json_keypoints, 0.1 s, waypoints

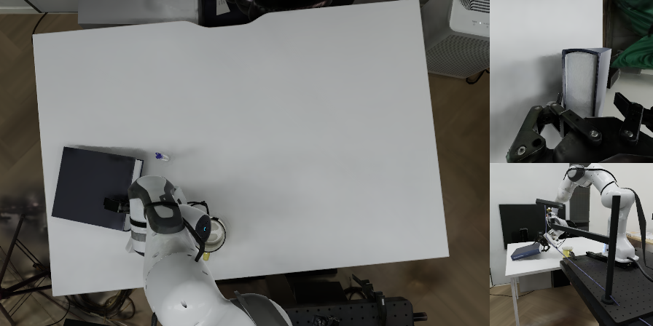R 493 432 75, 21 75 -62, 16 60 78, 84. Camera 527 79 1237, 4 -1 -100, -9 -100 1
{"arm": {"points": [467.8, 341.3, 150.1, 484.6, 400.4, 34.8, 501.7, 462.8, 115.7]}}

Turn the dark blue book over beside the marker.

{"arm": {"points": [458.1, 329.6, 120.8, 475.3, 391.7, 7.0, 491.4, 452.4, 90.4]}}
